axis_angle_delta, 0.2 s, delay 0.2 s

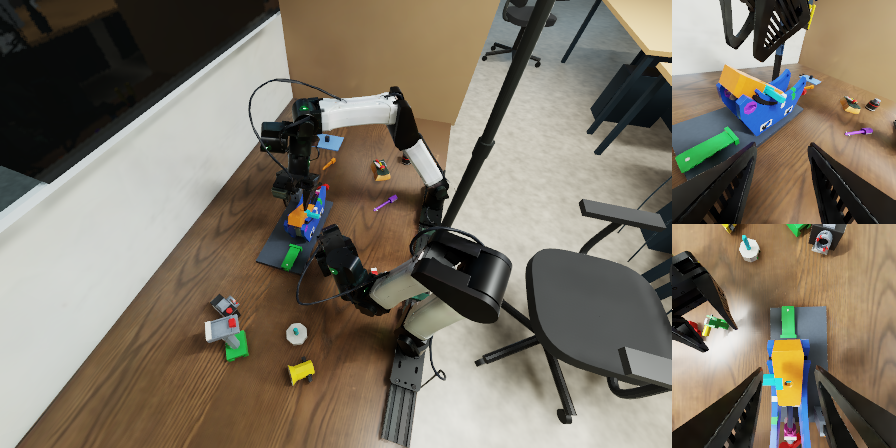R 387 24 180, -1 43 -90, 100 0 -1, 53. L 273 71 117, 55 -79 -26, -77 -60 20, 52. Camera 117 508 782, 19 -59 -79, -95 -31 0

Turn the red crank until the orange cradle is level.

right position: 0.0 0.0 0.5; rotation: -0.31 -0.68 -0.67 0.1; gripper: 5.3
left position: 0.0 0.0 0.0; rotation: 0.61 -0.71 0.36 0.1; gripper: 5.3
